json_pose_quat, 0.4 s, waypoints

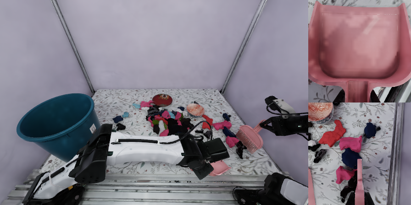R 225 -455 188, 61 13 -79, 20 -98 0, 7. L 117 -180 49, 23 -39 -89, -88 -47 -2, 26. Camera -92 8 579, 77 2 -64, 2 -100 -1
{"right": {"position": [0.225, -0.455, 0.188], "rotation": [0.036, -0.940, -0.096, -0.326], "gripper": 0.007}, "left": {"position": [0.117, -0.180, 0.049], "rotation": [0.111, 0.834, -0.502, 0.202], "gripper": 0.026}}

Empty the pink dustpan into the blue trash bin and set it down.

{"right": {"position": [0.218, -0.446, 0.177], "rotation": [0.051, -0.946, -0.082, -0.310], "gripper": 0.000}, "left": {"position": [0.112, -0.180, 0.042], "rotation": [0.112, 0.841, -0.490, 0.198], "gripper": 0.000}}
